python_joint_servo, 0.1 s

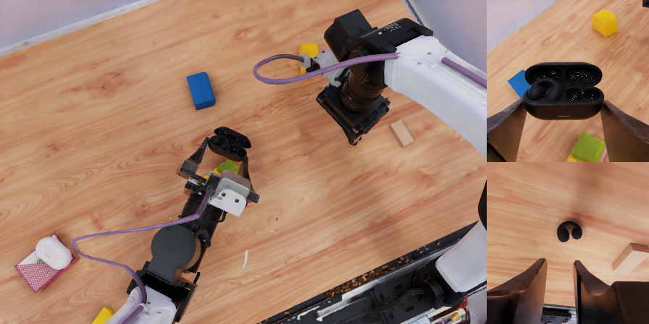R joints 3 107 77 -60 0 -15, 305 -299 55, 0 0 -100, 31 -95 0, 27. L joints -49 109 40 69 -3 17, 340 -51 128, 70 -71 0, -68 -68 -28, 68. Camera 157 -6 755, 24 -10 -96, -39 -92 0
right.servo_j([0.058, 1.874, 1.346, -1.041, -0.006, -0.256])
right.gripper.move(0.027)
left.servo_j([-0.853, 1.896, 0.695, 1.211, -0.055, 0.291])
left.gripper.move(0.068)

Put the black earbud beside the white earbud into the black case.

right.servo_j([0.033, 1.859, 1.306, -0.992, -0.021, -0.298])
right.gripper.move(0.028)
left.servo_j([-0.853, 1.896, 0.695, 1.212, -0.055, 0.291])
left.gripper.move(0.055)
